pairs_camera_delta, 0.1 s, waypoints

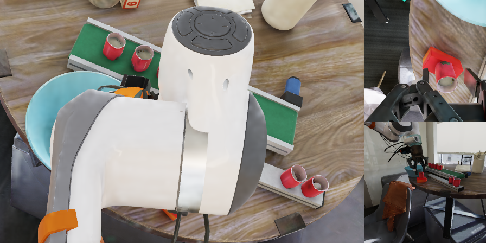R 2 94 719, -9 51 86, 22 -83 51, 54. Camera 711, 31 -43 -85

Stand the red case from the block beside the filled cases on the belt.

position x=+8 y=+3 z=+1 rotation rx=+0.4 ry=+1.2 rz=-0.4 grip=+1
